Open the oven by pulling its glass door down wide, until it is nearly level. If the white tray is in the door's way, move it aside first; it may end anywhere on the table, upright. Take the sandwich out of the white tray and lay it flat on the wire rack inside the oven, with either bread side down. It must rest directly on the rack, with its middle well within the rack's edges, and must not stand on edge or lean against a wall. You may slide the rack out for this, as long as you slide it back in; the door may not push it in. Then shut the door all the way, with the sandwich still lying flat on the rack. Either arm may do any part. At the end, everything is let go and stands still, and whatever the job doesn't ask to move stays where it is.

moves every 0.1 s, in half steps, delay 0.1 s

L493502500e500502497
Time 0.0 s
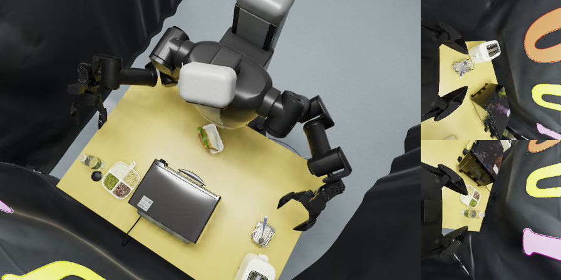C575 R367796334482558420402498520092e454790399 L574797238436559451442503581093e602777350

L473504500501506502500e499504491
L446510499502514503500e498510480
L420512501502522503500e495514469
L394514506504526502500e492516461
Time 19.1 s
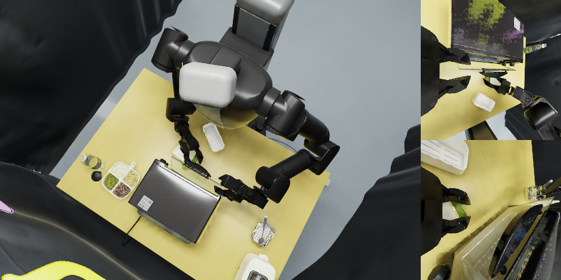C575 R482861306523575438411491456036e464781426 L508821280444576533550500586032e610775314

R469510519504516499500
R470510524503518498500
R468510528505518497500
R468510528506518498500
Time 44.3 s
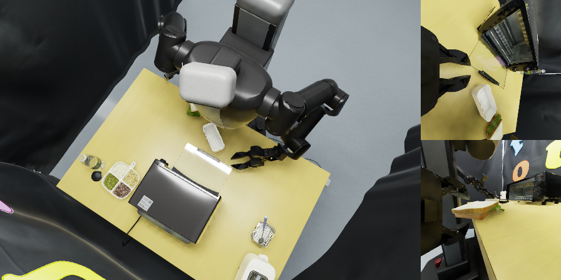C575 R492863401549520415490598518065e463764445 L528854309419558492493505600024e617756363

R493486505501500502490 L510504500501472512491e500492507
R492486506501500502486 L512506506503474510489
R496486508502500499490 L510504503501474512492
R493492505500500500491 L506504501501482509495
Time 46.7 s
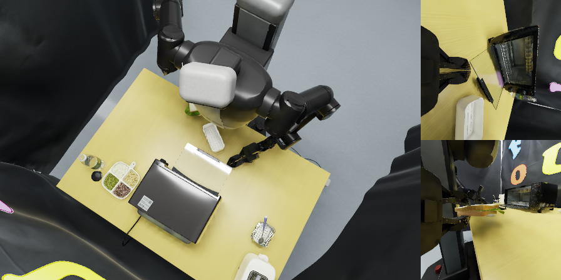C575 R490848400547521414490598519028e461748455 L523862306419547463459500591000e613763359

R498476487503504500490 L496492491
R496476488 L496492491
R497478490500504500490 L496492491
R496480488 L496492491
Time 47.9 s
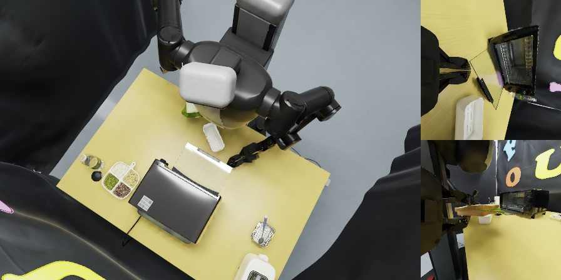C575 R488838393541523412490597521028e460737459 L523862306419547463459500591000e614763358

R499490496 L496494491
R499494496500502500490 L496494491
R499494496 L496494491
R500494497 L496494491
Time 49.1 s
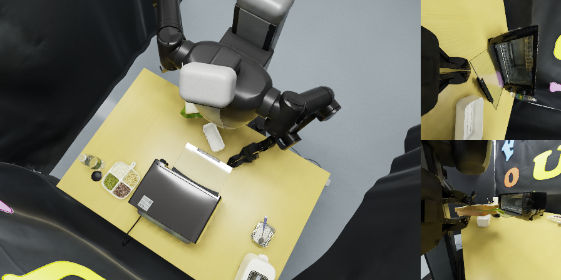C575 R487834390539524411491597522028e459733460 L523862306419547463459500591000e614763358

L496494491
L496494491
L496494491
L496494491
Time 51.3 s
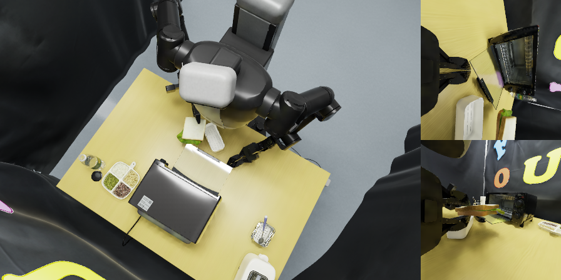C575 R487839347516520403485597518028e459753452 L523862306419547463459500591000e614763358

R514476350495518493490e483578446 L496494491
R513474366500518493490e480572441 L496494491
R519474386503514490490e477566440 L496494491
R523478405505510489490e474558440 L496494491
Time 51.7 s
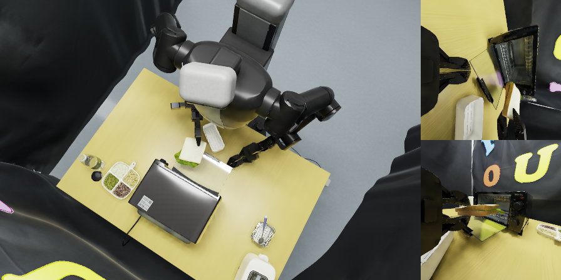C575 R488836321503522403492597522028e455767442 L523862306419547463459500591000e614763358

R523484425507508490490e476548441 L496494491
R524488444509504491490e477538447 L496494491
R524490461507502493490e480530458 L496494491
R519494474507502495490e484520467 L496494491
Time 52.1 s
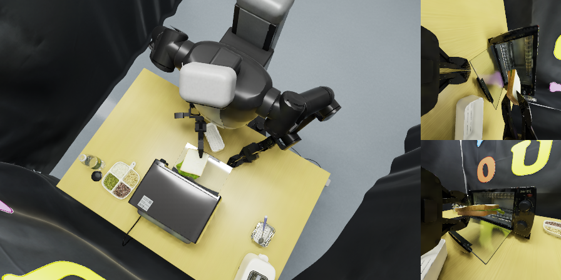C575 R490835310500529404499596529028e451775432 L523862306419547463459500591000e614763358

R514496485e491512480 L496494491
R509494491e496506491 L496494491
R502498496 L496494491
L496494491
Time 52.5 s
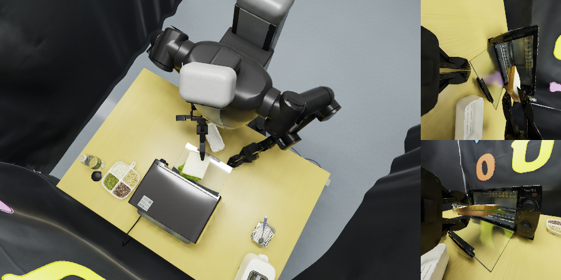C575 R492835308500531405500595531028e449777429 L523862306419547463459500591000e613764358

L496494491
L496494491
L496494491
L496494491
L496494491
L496494491
L496494491
L496494491
L496494491
L496494491
L496494491
R496502488500502500490 L503498498494492509500
R494504477499504498490 L511502505490484517500
R491504477 L514512510495484513500
R489504478500504500490 L504518509499492506500
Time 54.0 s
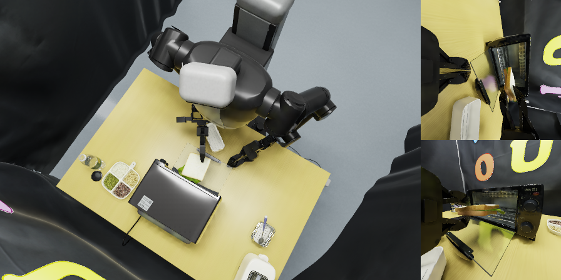C575 R492835305499530405501595530028e451779427 L523861306419537454451501587000e610767358

R489506474500506500490 L496512501500496503500
R489506471498506501490 L489508495500496503500e496516481
R486508470498506501490 L489508495500494503500e497516478
R487508475 L488508501500498503500
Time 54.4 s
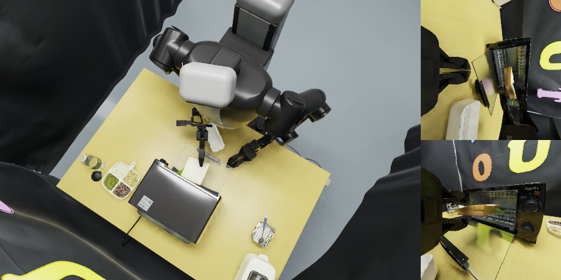C575 R490836299495529404502596529028e453781424 L521862304420533450447501585000e607770357

R489504478500504500490 L493508505
R491504484 L500508503
R491506480499504498490 L502506503
R487508475500506500490 L503506505
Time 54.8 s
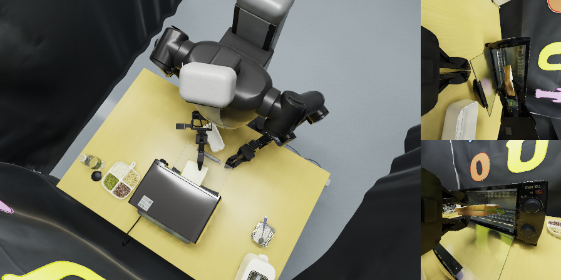C575 R488837295493529404503596529027e455783421 L520862303420532450447500585000e606772356

R489504471498506501490 L503506505e507502483
R489504471 L503506505e509504481
R488506472497504500490 L503506508
R486506470499506498490 L503504505
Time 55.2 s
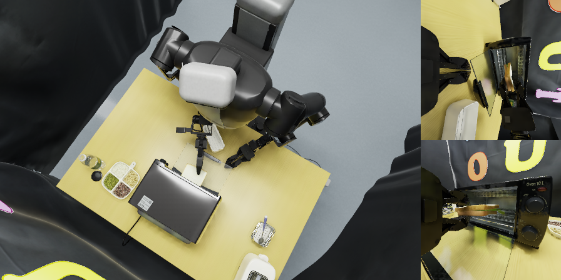C575 R486838290490527404504596527027e457785417 L520863304420532450448500585000e607772354

R489506471 L504504502
R488506472500504500490 L503502500
R489506481
R492504481 Le502504486
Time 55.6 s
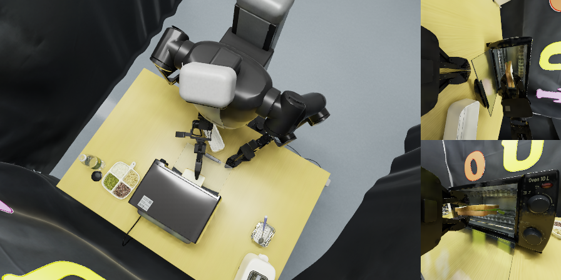C575 R485839285487527405505596526027e459787413 L520863304420533450447500585000e608772354

R488504476 Le502504486
R486502470500502500490
R486502470
R489504471
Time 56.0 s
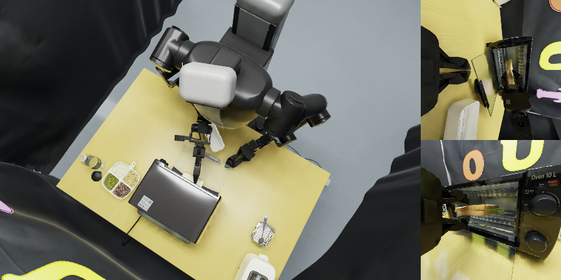C575 R483839279487527405505596526027e459788410 L520863304420533451448500585000e608772353

R488504472
R488504472500502500490
R488504472
R492502481
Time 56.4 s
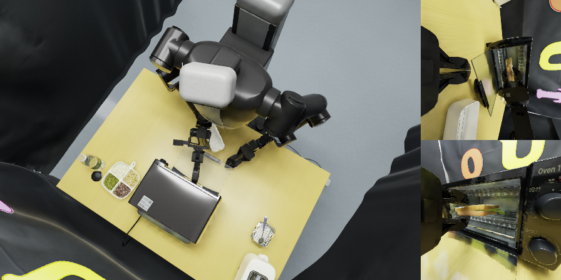C575 R481839274486527405505596526027e459789406 L520863304420533450447500585000e608772353

R491502480
R490504475
R486502470
R486502470
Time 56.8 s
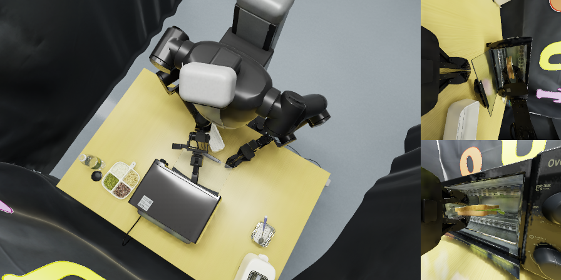C575 R480840269486526405505596526027e459790402 L520863304420533450447500585000e608772352

R489502471 Le500504490
R490502475e489504471 Le500504490
R491504480503502500490e488502472
R493502480503502500490
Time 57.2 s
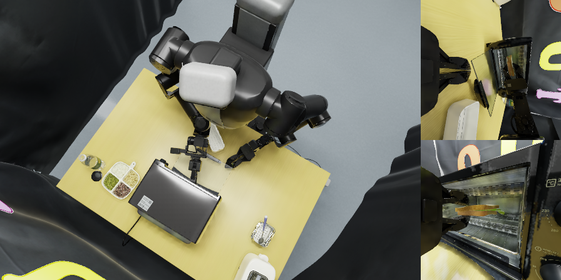C575 R478840264485527405505596527027e459791398 L520863304420533450448500585000e609772352

R496504481504502499490
R493504480504502499490
R494504487
R495502493
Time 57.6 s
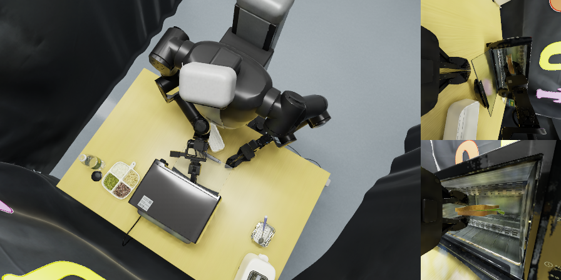C575 R477840261484529406505596528027e458791394 L520863304420533450447500585000e609772352

R497504500502500499518
R497502500502500499518
R497500500502500499515
R497502500500502500507
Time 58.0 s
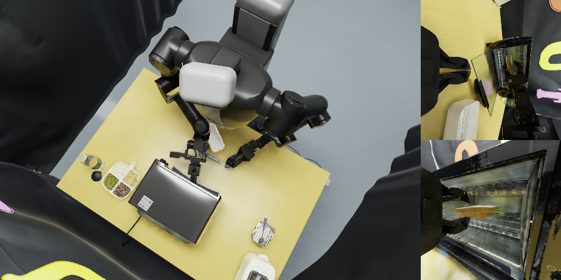C575 R477841261484530406506595529043e458791394 L520863304420533450447500585000e609772352

hold
Re492500496
Re489500495
R503496500
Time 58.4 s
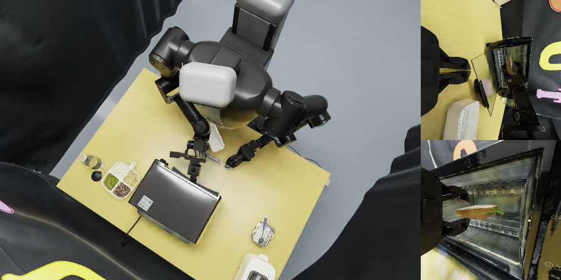C575 R477841261484530406506595529044e458791393 L520863304420533450447500585000e609772351

hold
hold
hold
hold
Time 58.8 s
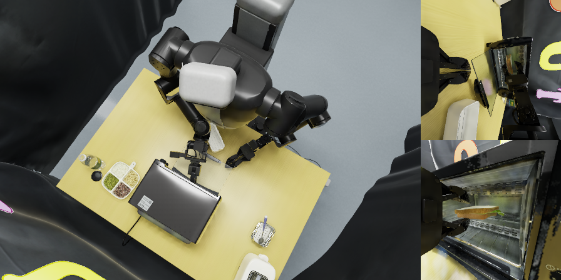C575 R477841261484529406506596529044e458791393 L520863304420533450447500585000e609772351

R501500512
R503500522
R508502531
R509502530
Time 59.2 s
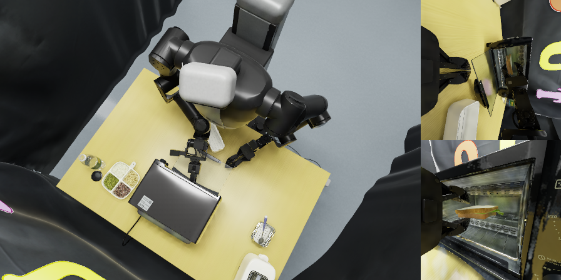C575 R477841264483529406506596529044e457791396 L520863304420533450447500585000e609772351

R508502531
R508500531
R508500531
R506500530
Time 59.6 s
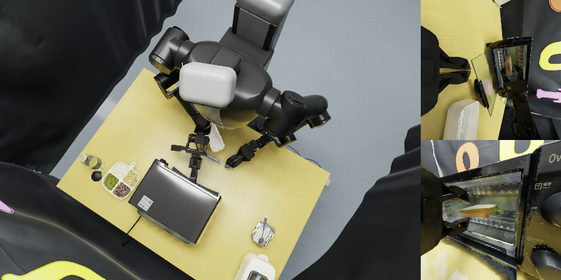C575 R478841270484529406506596529044e457790400 L520863304420533450447500585000e609772351

R505500521
R506500518
R505498521
R505500524e489496513
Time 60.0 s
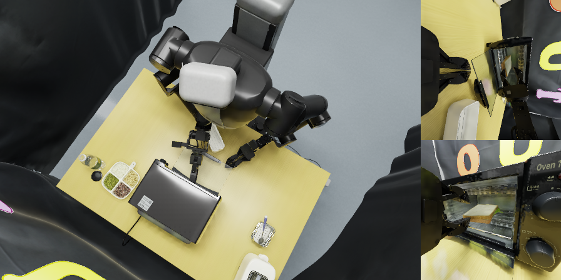C575 R479840274484529406506596529044e456789403 L520863304420533450447500585000e609772351

R506500523e490496510
R507498517
R506498515
R504500517
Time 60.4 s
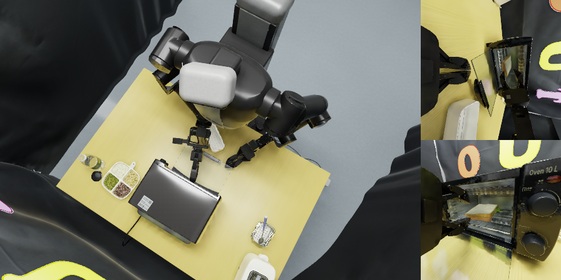C575 R479840278484529406506596529044e455789405 L520863304420533450447500585000e609772351

R503500515
R502500513
R504500512
R503500510
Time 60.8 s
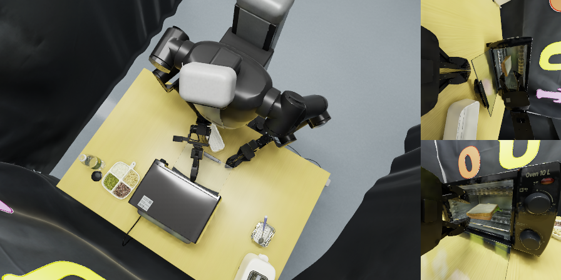C575 R480840280484529406506596529044e455788407 L520863304420533450447500585000e609772351

R503498510
R501498509
R504500509
R503500508
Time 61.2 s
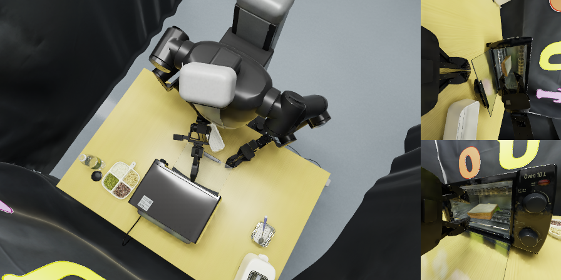C575 R480840282484529406506596529044e455788408 L520863304420533450447500585000e609772351

R503498508
R501498509
R503500510
R503500510
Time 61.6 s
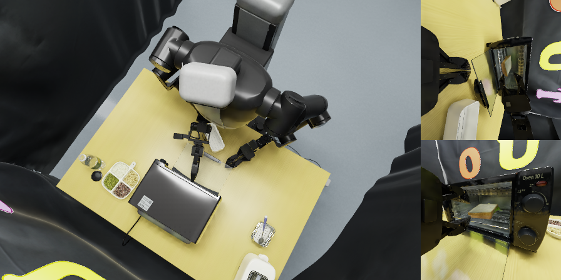C575 R480840283484529406506596529044e455788409 L520863304420533450447500585000e609772351

R503498508
R503498508
R501498509
R502500506
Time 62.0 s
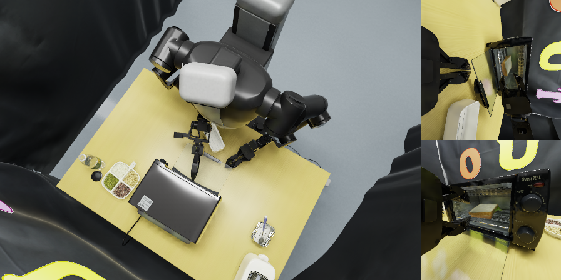C575 R481839285484529406506596529044e454787410 L520863304420533450447500585000e609772351

hold
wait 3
R505502524501496502500e489492515
R513506581502488503500e467472553
R526508651505478504500e441444593
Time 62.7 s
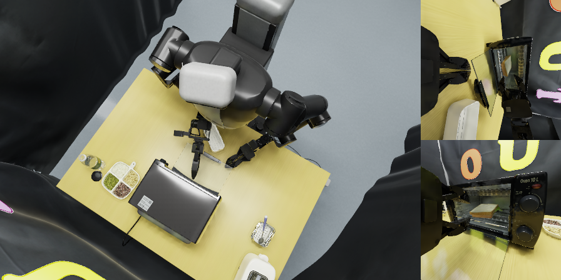C575 R481839291486529405504596528044e450783416 L520863304420533450447500585000e609772351

R540500698508472501500e427416611
R544482704509470499500e422402602
R539470673509474496500e431406576
R525474612507482495500e455434544
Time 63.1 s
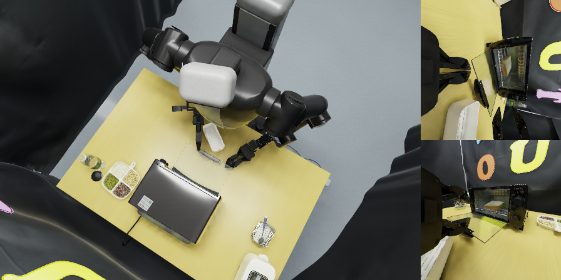C575 R489836329505533406497594533044e438770432 L520863304420533450447500585000e609772351

R511488546503492498500e481470518
R501498509
hold
hold
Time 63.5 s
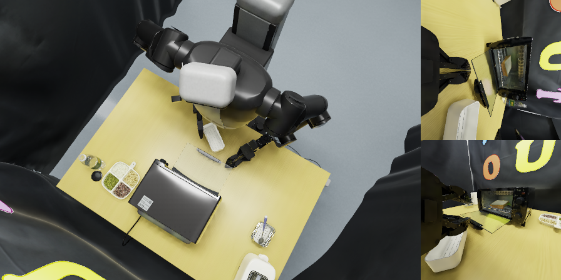C575 R490834335509534406497594534044e434763436 L520863304420533450447500585000e609771352

hold
L500488500
L499478498
L500472500
L499468498
L497462495
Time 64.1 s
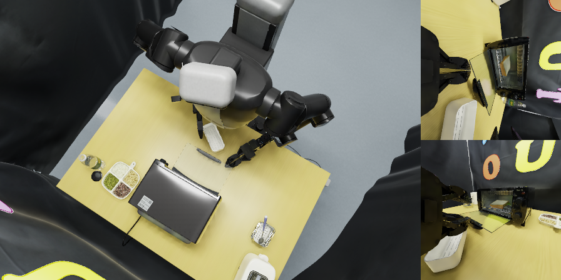C575 R490834335509534406497594534044e434763436 L520859304420534451448500585000e612768352

L497464495
L495466493499502498500
L494466492500504497500
L495460489500506497500
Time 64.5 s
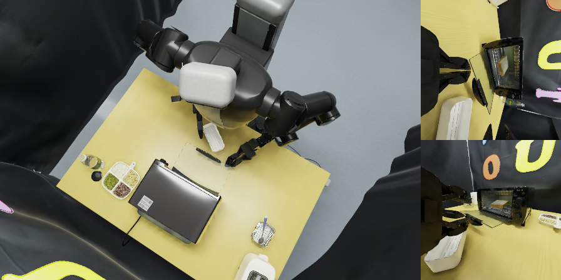C575 R490834335509534406497594534044e434763436 L520854304420536452449500586000e617764352

L495460489
L494460487500504500500
L494474492
L495474489500502497500
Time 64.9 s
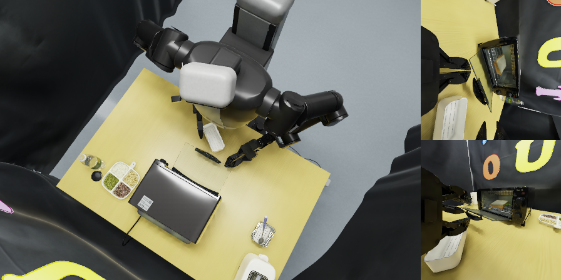C575 R490834335509534406497594534044e434763436 L519848303419538455452500588000e622759351

L494472487502504496500
L491462484
L491464484499504498500e515480497
L491466484500504497500
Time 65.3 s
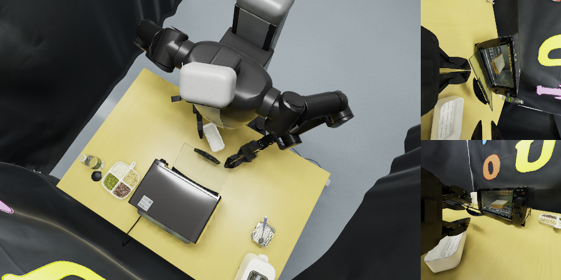C575 R490834335509534406497594534044e434763436 L518844301419542458454500589000e625755349

L492468486
L491470484500502500500
L491472484500502497500
L488468479499504498500
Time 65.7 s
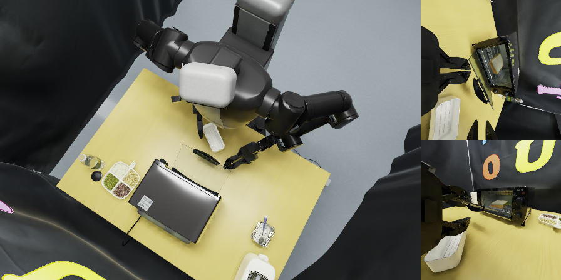C575 R490834335509534406497594534044e434763436 L517839299420544460456500590000e627752347

L488466479
L488468479500502500500
L490472483502502499500
L489472481
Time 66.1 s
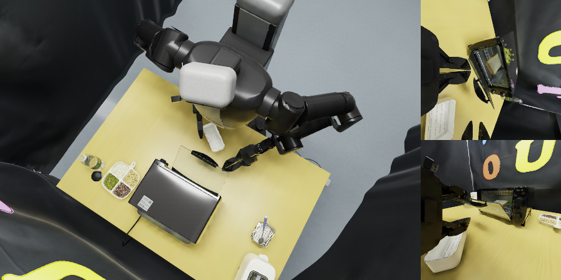C575 R490834335509534406497594534044e434763436 L515834296420546462457500590000e629750345

L488474479
L487472478
L487472478
L485472476
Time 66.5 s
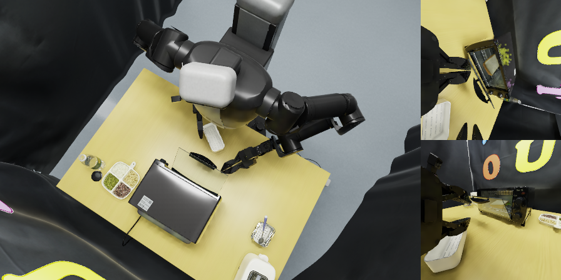C575 R490834335509534406497594534044e434763436 L513830292420546463458499591000e630749343

L487474475
L485474472
L485476472
L483478473
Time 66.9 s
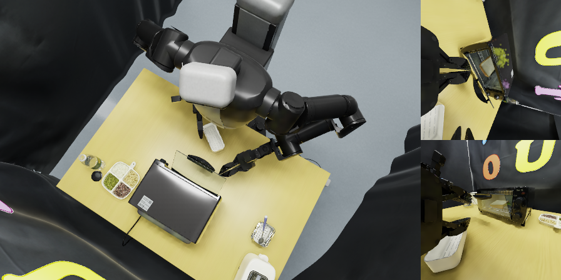C575 R490834335509534406497594534044e434763436 L511827288420546463458499591000e630749341

L484478474e496510501
L488482479e495508503
L488482476
L486484473
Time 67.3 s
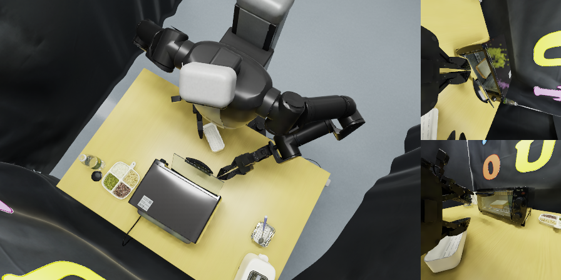C575 R490834335509534406497594534044e434763436 L509824285419546463458499591000e629751340

L484482470
L484484470
L484484470
L487486475
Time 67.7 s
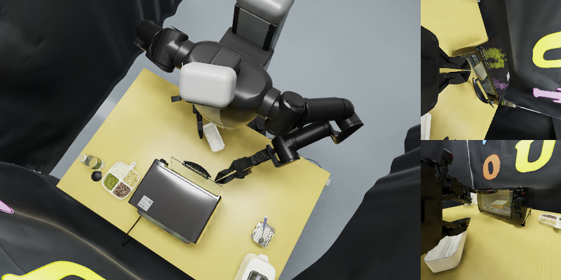C575 R490834335509534406497594534044e434763436 L506822280419546463458499591000e628754338

L487486475
L486488473
L485488472
L487490475
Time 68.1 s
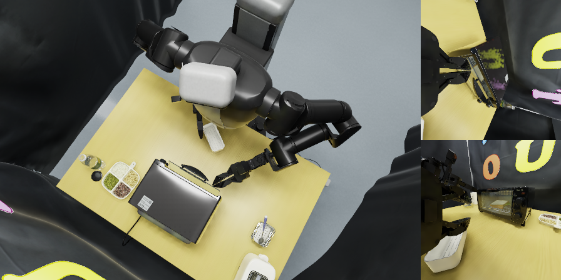C575 R490834335509534406497594534044e434763436 L503821275419546463458499591000e627757335

L489492481
L491494484
L492496486
L494498487
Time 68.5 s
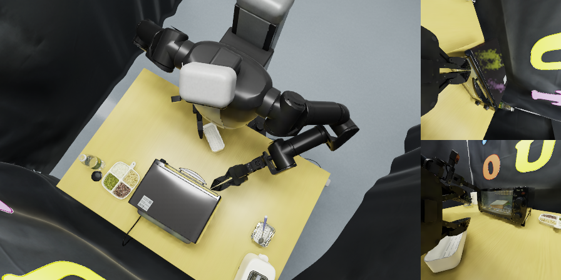C575 R490834335509534406497594534044e434763436 L501820272419545462458500591000e626759333

L494498487
L495500489
L497498490497500500514e495508506
L500494490497500500505e496504508
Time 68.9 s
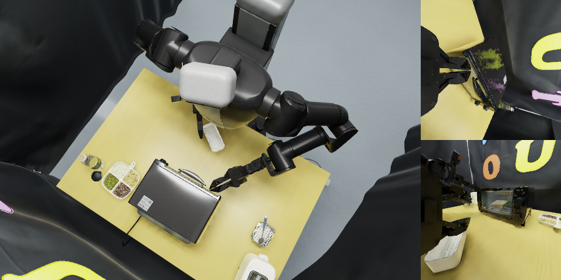C575 R490834335509534406497594534044e434763436 L500820272419546464459499591001e625760333

L508490494498498501540
L517486496496496501540
L519486499496498501539
L518486497496498501521
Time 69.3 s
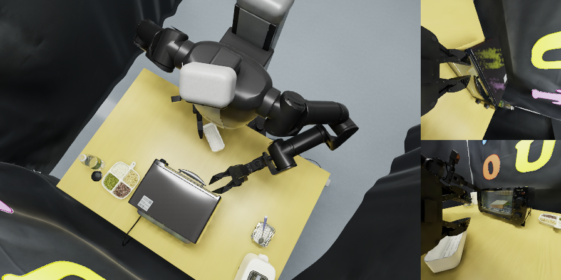C575 R490834335509534406497594534044e434763436 L502819273419546464459499591040e626758335

L516488498497498500509
L514492502
L512496506
L510496507
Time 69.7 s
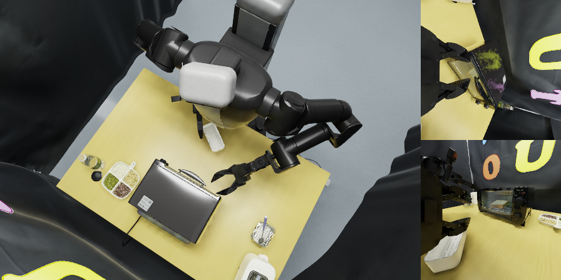C575 R490834335509534406497594534044e434763436 L505817274419545462458500591049e628755337

L509496506
L509496506
L509498506
L506498505
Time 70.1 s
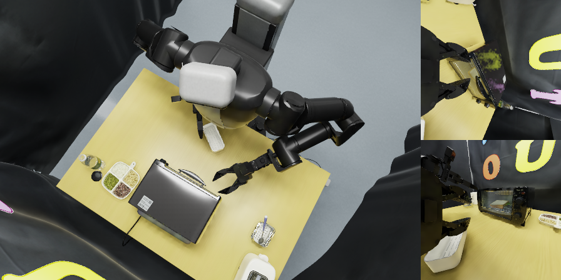C575 R490834335509534406497594534044e434763436 L507817275419545462458500591049e629753338

L506498505
L506496505
L508496504
L508496504
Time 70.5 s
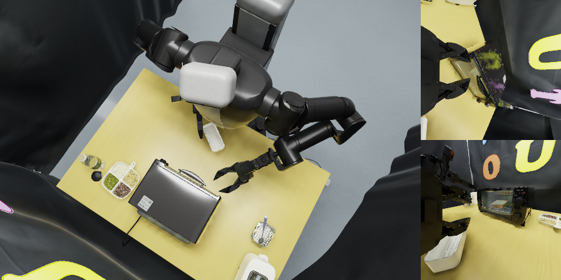C575 R490834335509534406497594534044e434763436 L508816276419546462458500591049e630751339

L506498505
L506498505
L505498504
L507498503
